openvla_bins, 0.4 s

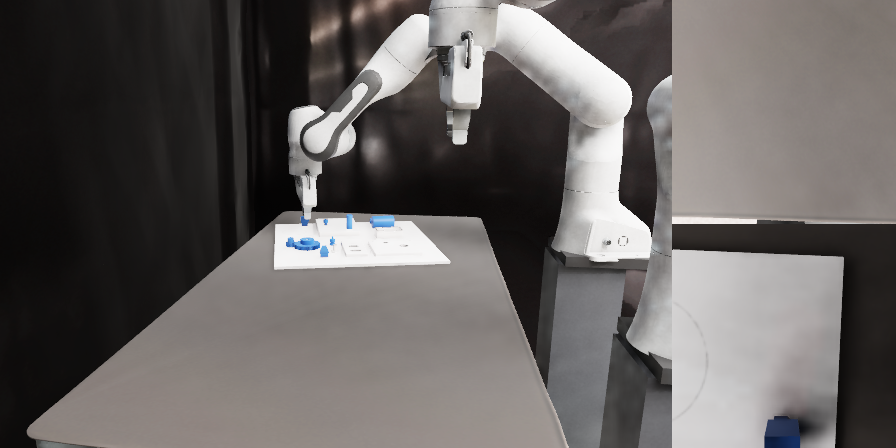R -81 -29 1538, 2 97 23, -15 -22 96, 26. L 166 -127 773, -1 97 25, 12 -25 96, 78. Camera 374, 0 -97 -23

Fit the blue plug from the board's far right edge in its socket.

127 132 129 128 128 128 92 128 128 128 128 128 128 255
